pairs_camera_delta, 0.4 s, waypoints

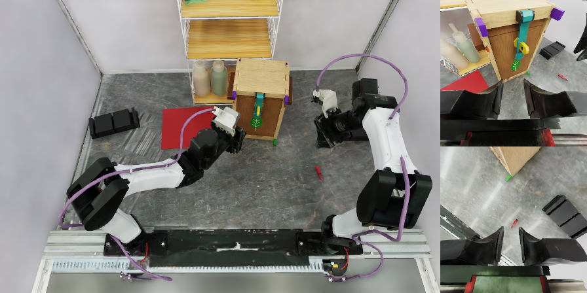R 322 -20 918, -42 15 89, 73 -53 43, 36. L 55 -55 924, 57 -63 52, 82 46 -34, 45. Camera 955, -3 -50 -87

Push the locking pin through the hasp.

R: position x=+20 y=+32 z=+39 rotation rx=-13.3 ry=+18.6 rz=+9.6 grip=-1 | L: position x=-15 y=+7 z=-18 rotation rx=+3.3 ry=+5.7 rz=+10.7 grip=+1
